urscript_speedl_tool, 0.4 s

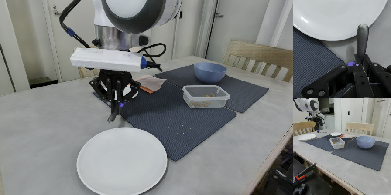R -70 261 411, -1 100 -2, -99 0 12, 10. Camera 324, 3 47 88, 100 -5 0

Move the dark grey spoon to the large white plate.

speedl(in_tool([0.139, -0.045, 0.000, 0.01, 0.00, -0.01]), a=5)
rq_move(254)
